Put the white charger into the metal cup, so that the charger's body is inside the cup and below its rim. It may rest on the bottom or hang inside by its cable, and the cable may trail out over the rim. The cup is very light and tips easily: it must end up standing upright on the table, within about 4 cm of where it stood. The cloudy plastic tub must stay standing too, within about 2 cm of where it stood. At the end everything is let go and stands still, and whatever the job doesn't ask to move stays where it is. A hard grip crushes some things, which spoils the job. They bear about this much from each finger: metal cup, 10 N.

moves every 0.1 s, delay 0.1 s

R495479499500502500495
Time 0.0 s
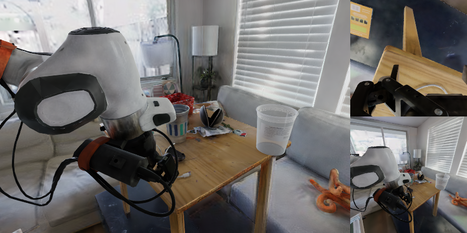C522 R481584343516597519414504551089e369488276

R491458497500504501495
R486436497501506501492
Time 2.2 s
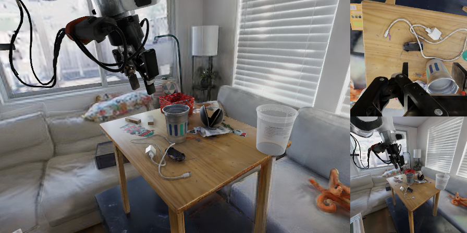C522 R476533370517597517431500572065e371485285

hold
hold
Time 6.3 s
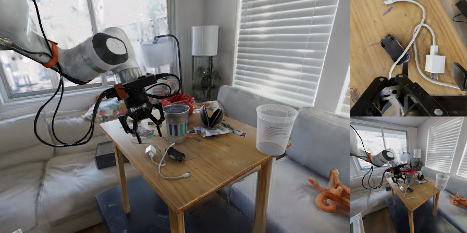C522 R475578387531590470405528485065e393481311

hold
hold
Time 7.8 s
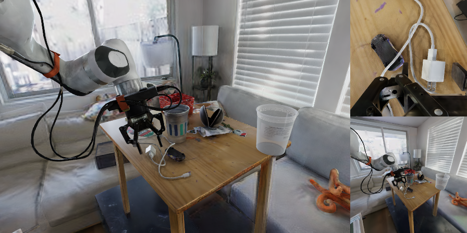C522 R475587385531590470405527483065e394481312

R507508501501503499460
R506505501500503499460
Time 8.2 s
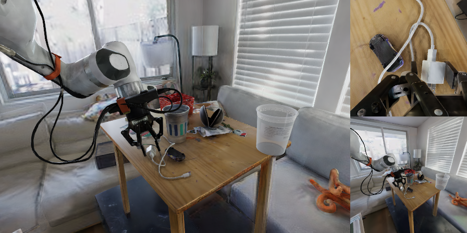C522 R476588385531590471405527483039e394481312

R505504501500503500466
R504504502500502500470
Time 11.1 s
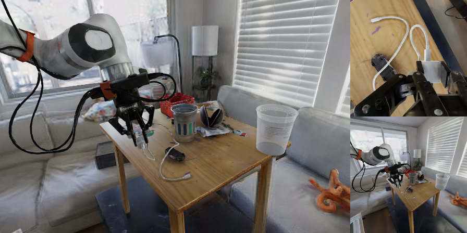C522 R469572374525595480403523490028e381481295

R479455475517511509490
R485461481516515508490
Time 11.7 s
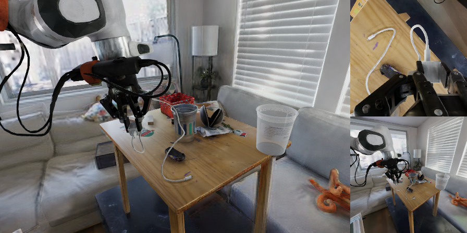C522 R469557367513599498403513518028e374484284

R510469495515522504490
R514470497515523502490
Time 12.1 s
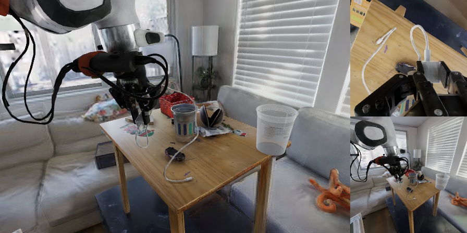C522 R475551365512599508410507543028e373485284

R524474505515523499490
R529476507511524499490
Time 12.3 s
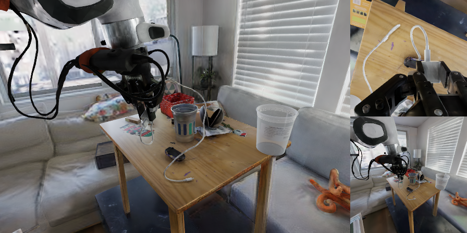C522 R479548365514598513416505555027e373485285

R533477509508524500490
R536479512505525501490
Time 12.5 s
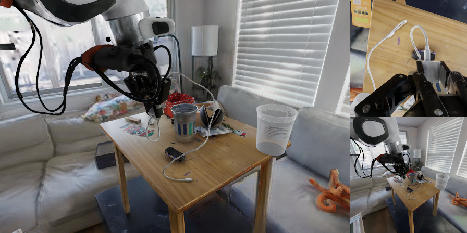C522 R484546365517597516424503565027e373484286

R538480516503525501490
R539481520502526501490
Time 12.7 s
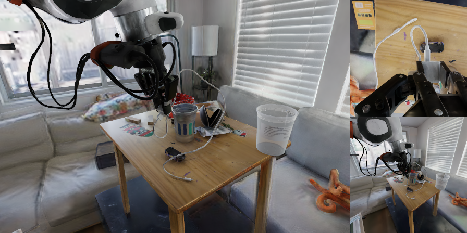C522 R490544365519597515434501575027e376483289

R539482523501526500490
R537482526501526500490
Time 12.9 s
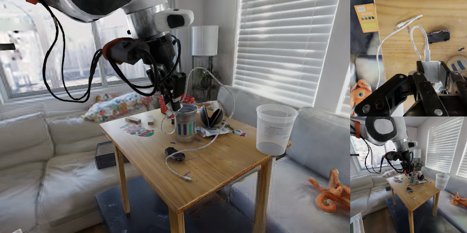C522 R496543368521597513446500584027e380482294

R536483528500526500490
R531483534500526500490
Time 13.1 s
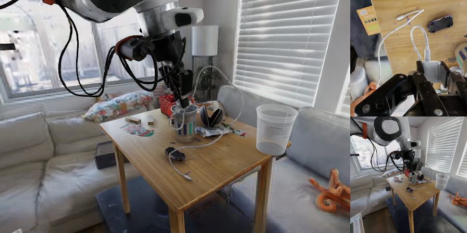C522 R502542371523597511458500591027e385481299

R526483538500527500490
R516484543500526500490
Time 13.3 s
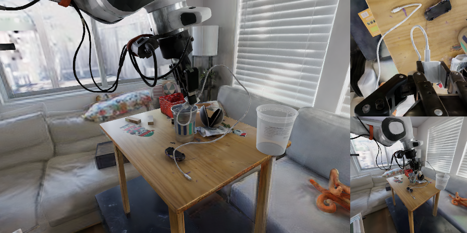C522 R507542376524597508471500596027e391480304

R508484545499524501490
R502484536499519501490
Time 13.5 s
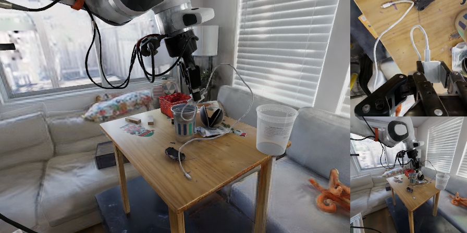C522 R510542383526597505485499599027e396481308

R496484536499516501490
R491483538499516501490
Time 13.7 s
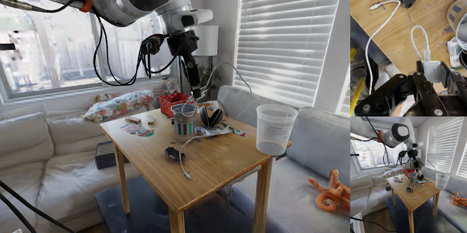C522 R511542389526597502495499600027e400481312

R486483540499515501490
R486483533499511501490
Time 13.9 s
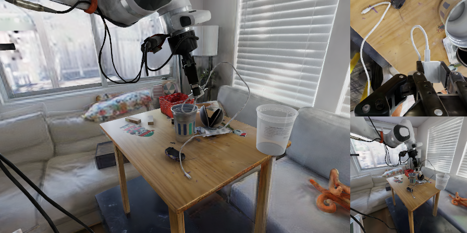C522 R511542395526597500504499600027e403482315

R485484529499509501490
R485484523499507501490
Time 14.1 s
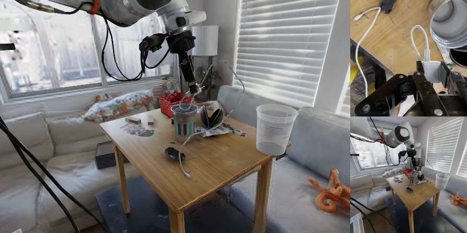C522 R510541400525597499510499599027e406483318

R485484521499506501490
R484484518499505500490
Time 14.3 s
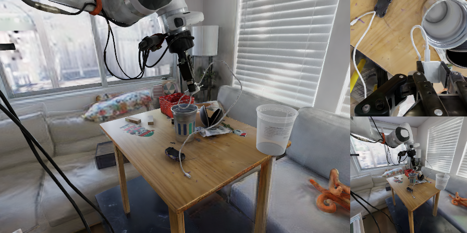C522 R509541404525597498514499599027e407484320

R484484515498504500490
R485484512498503500490
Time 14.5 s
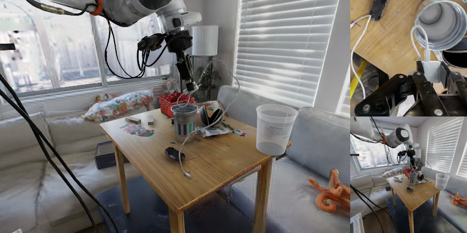C522 R508541407525597497517499598027e408484322

R486484510498503501490
R486484509
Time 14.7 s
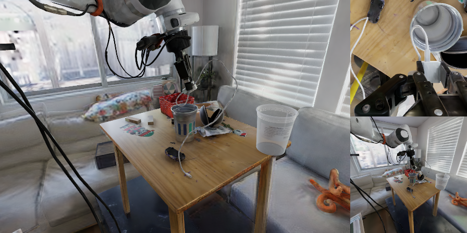C522 R507541409525597496519499598027e409485323

R486485509499502501490
R486485509
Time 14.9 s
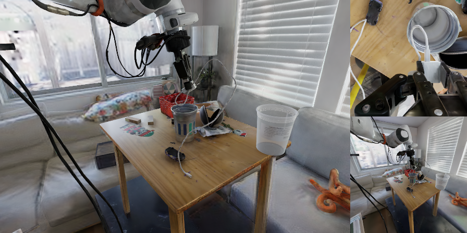C522 R507541410524597496521499598027e410485324

R487485507499501500490
R487484504
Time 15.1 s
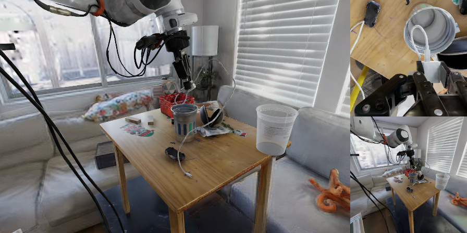C522 R506541411524597496522499598027e410486324

R488484501
R488484500
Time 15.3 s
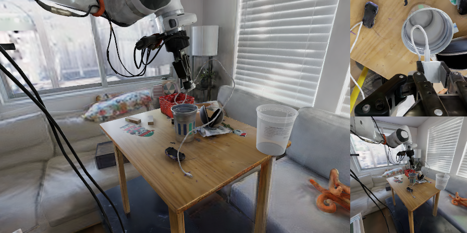C522 R506541412524597496523499597027e411486325

R488484499
R488484499
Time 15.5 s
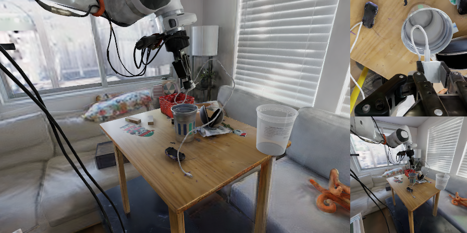C522 R506541412524597496523499597027e411486325

R490486499
R493490499
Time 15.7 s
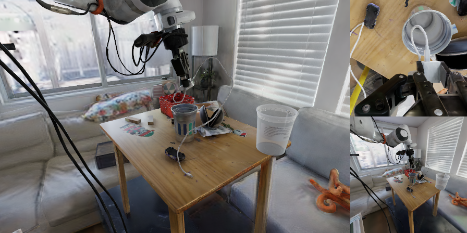C522 R505539413524597495523499597027e410486325

R496495497
R498498496
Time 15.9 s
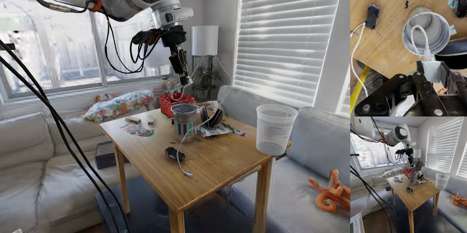C522 R504538413524597495522500598027e410486325

R499500497
R499501497
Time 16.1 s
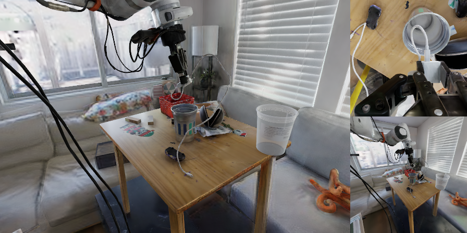C522 R503537413524597495522500597027e410486325

R499502498
R499502498
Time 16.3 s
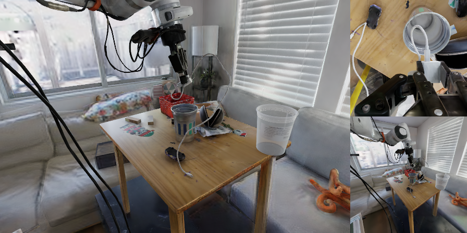C522 R504537412524597495522500597027e410486325

R499502499
R499502499
hold
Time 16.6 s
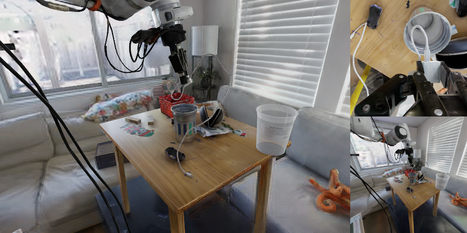C522 R504537412524597494523500597027e410486325

hold
hold
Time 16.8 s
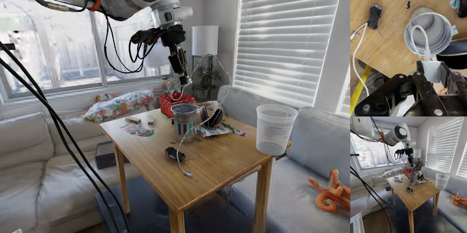C522 R503538412524597494523500597027e410485325

hold
hold
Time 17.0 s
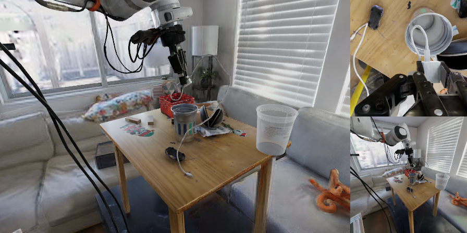C522 R503538412524597494523500597027e409485325

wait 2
R505514504499500494490
R509528506498500488490
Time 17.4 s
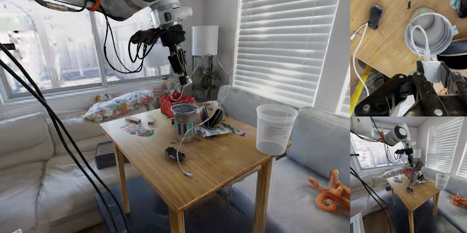C522 R503538412525597494522500597027e409485324

R509536506497500486490
R503543504496501485490
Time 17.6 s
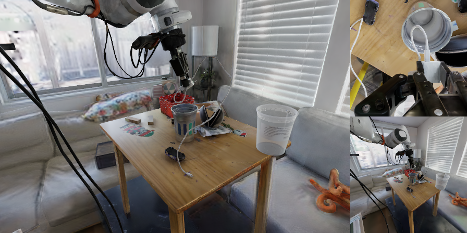C522 R506541413531595493522500598027e409485324

R499543502496501484490
R496540500497501485490
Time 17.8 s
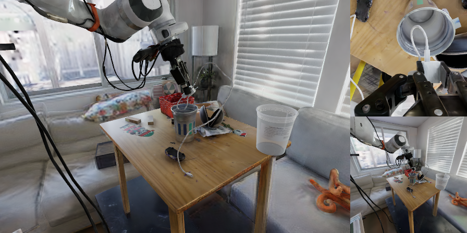C522 R507548414538592491522500598027e408485325

R495526498498501490490
R495520497499501493490
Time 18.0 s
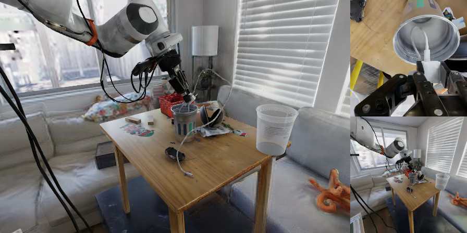C522 R507555415545589489522501598027e407485324

R497515497500501495490
R498514498500501496490
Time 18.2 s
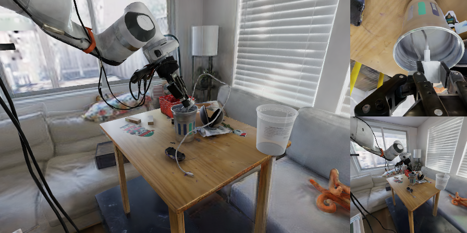C522 R506559415547587488522501598027e407485324

R497514499500501497490
R498512500500501497490
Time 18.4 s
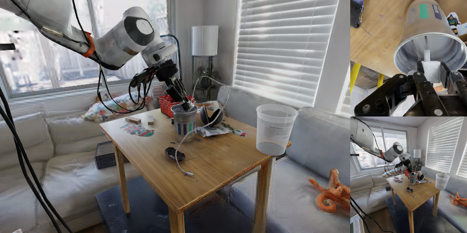C522 R506561414549586488522501598027e406484324

R498510501
R499508501
